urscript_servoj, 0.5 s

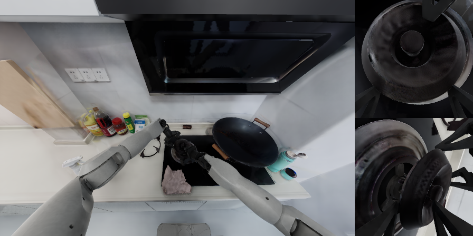R joints -14 -33 48 103 57 -12 35, 551 -10 62, 65 45 -62, 51 35 79, 46. L joints 50 28 -64 -60 3 -9 79, 625 73 54, -28 -53 -80, -88 48 -1, 90. Torso joints -137. Base. Camera 155 62 756, 74 0 -67, 0 -100 0
servoj([-0.2457, -0.5767, 0.8319, 1.7966, 0.9988, -0.2142, 0.6189]) # right
rq_move(123) # right
servoj([0.8708, 0.4889, -1.1204, -1.0441, 0.0540, -0.1569, 1.3798]) # left
rq_move(0) # left
set_torso([-0.137])
set_base([0.000, 0.000, 0.0000])

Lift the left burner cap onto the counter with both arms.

servoj([-0.2457, -0.6019, 0.8488, 1.8195, 0.9990, -0.1423, 0.6171]) # right
rq_move(128) # right
servoj([0.7987, 0.5997, -1.0918, -1.2327, 0.0642, -0.0080, 1.2911]) # left
set_base([0.000, 0.000, 0.0001])
